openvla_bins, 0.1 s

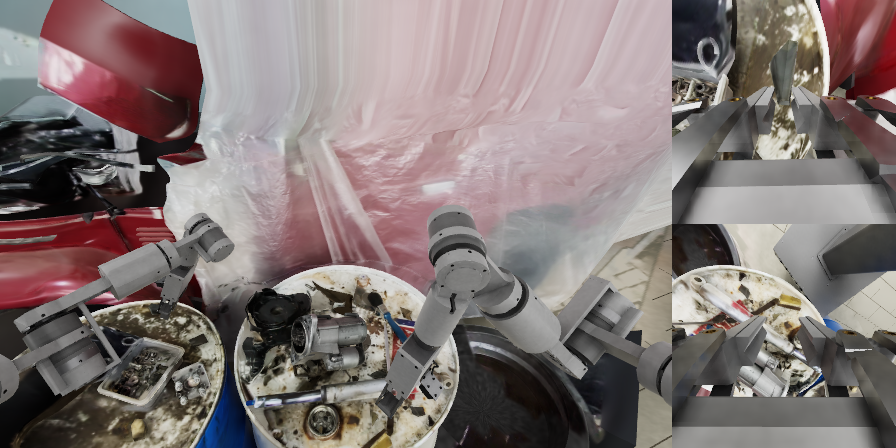R 110 318 584, -10 76 64, -68 42 -60, 36. L -472 243 904, -47 70 54, 9 -57 82, 18. Base. Camera 786, -1 -82 -58

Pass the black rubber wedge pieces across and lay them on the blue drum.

128 128 128 128 128 128 130 127 127 129 129 128 128 0 128 128 128
